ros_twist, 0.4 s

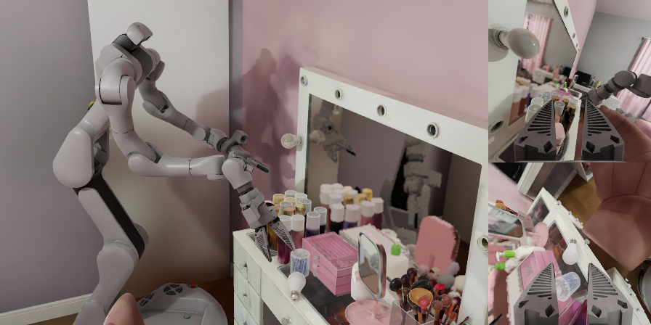R 560 -290 123, 51 -25 -82, -84 5 -54, 83. L 456 77 287, 64 -76 -13, -71 -64 30, 75. Camera 591 -1830 1013, -10 93 -34, 99 10 0

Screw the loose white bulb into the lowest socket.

right_twist: {linear: {x: 0.031, y: -0.011, z: -0.035}, angular: {x: 0.16, y: 0.04, z: -0.17}}
right_gripper: {position: 0.083}
left_twist: {linear: {x: -0.001, y: 0.000, z: -0.001}, angular: {x: 0.01, y: 0.00, z: 0.00}}
left_gripper: {position: 0.074}
